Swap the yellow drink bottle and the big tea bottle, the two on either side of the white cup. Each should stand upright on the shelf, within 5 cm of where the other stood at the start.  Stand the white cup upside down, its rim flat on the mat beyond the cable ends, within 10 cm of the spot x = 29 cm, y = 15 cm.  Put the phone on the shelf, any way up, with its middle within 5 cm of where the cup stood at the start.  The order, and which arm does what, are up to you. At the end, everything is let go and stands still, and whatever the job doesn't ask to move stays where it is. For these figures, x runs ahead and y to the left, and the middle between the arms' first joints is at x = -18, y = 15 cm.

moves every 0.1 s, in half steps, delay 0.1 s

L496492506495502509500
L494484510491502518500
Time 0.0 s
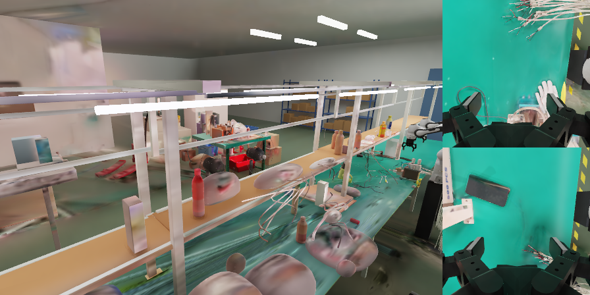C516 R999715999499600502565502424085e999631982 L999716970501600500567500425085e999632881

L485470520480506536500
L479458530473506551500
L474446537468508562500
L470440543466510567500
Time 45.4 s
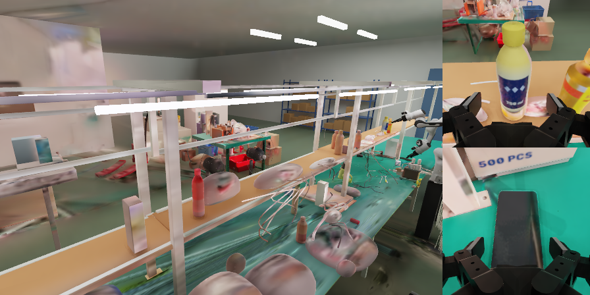C516 R999781999477577560593500536085e999631999 L999635999447550568579500561085e999633912

R488516535 L463532542
R484524541 L448538554
R485530534 L442536564
R489534528 L442532568
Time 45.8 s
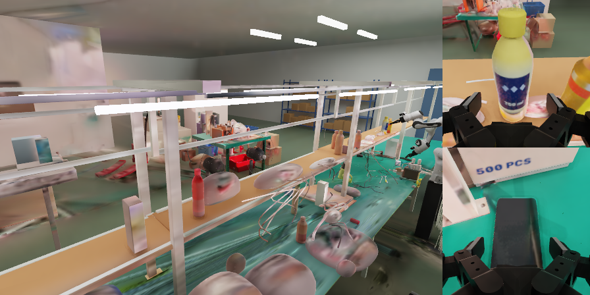C516 R999782999477576560594501535085e999633999 L999642999447552567579501562085e999631915

R490534520 L444524564
R492532520 L449516560
R493528519e507522543 L457508549505502502500
R493526519e510522540 L464502542505500502500
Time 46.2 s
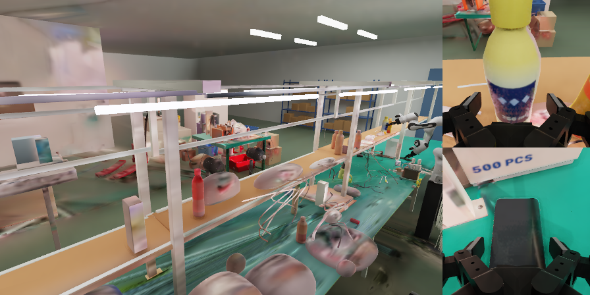C516 R999785999476577559594502535085e999635999 L999648999447552567579501561085e999629919

R496520515 L475494530505500502500
R496516511 L481490520506500504500
R495510507 L488486512506500504500
R492506506 L491486509506500504500
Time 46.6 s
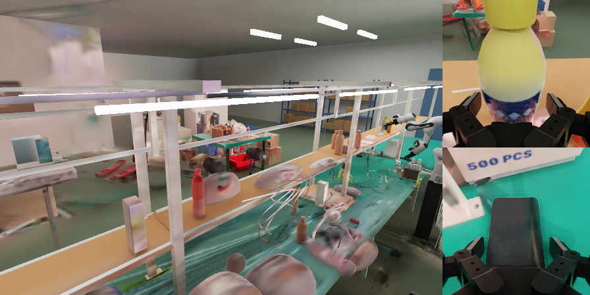C516 R999787999477578558594502535085e999636999 L999649999448552567579500561085e999628920

R494504505505498497500 L491486509
R494504505505498497500 L493486508
R497506504 L493490508
R501506502 L496494506
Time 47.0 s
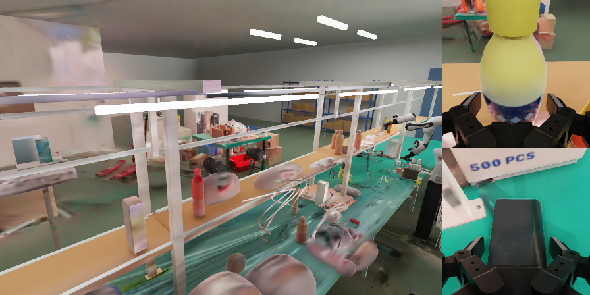C516 R999787999476577559593501536085e999637999 L999647999447550568579500562085e999627920

R503504501 L498498505
hold
hold
hold
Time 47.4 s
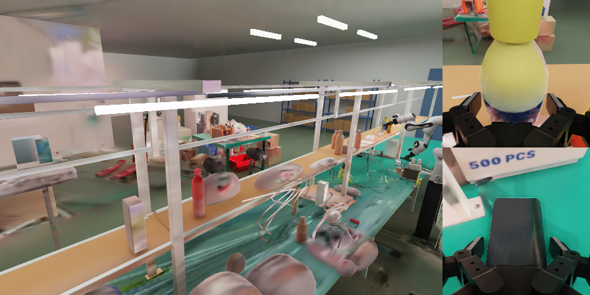C516 R999788999477577560593500536085e999637999 L999647999447550569579499562085e999627921

hold
hold
hold
R500498500500500500460 L502500499498500501460
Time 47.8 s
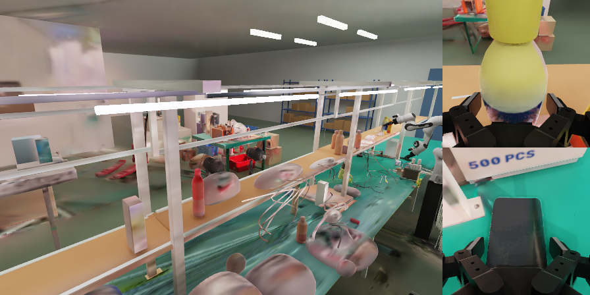C516 R999788999477577560593500536084e999637999 L999647999447550569579499561083e999627921

R500498500500500500460 L502500499498500501460
R500498500500500500460 L501500497498500501460
R498498501500500500460 L501500497498500501460
R498500501500500500460 L501502497498500501460
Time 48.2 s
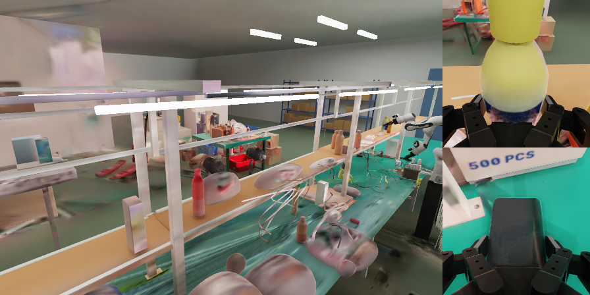C516 R999788999477577560593500536072e999637999 L999647999447550569579500561065e999627921

R498500501500500500460 L501502497500500500460
R498500501500500500460 L501502497500500500460
R498500501
R498500501
R498500501
R498500501
R504484494 L501476497
R509470487 L501452497
R516446479 L501410497
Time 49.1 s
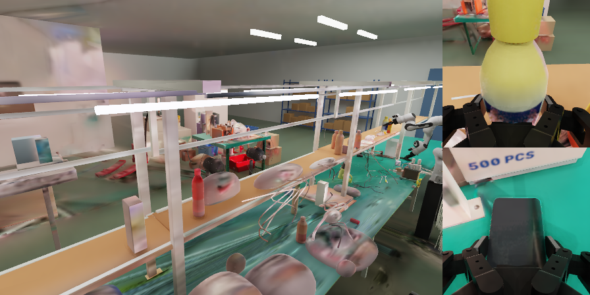C516 R999788999477577560593500535072e999636999 L999647999447550569579500561065e999627921

R525422468 L499368498
R528416466 L496360495
R529420468 L495372494
R525440474 L495412494
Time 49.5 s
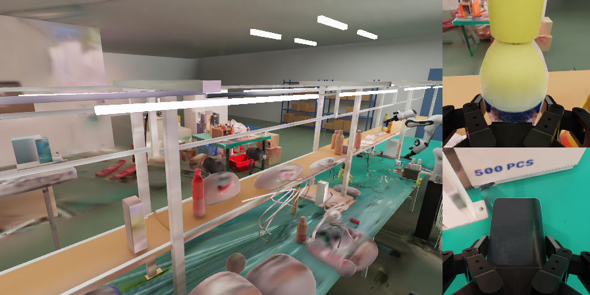C516 R999780999477577559593500537072e999633999 L999632999448550569580501559065e999627921

R523460478 L496448495
R518476482 L494470496500494496490
R515486486 L494478496500494496490
R514488487 L494476496501494497490
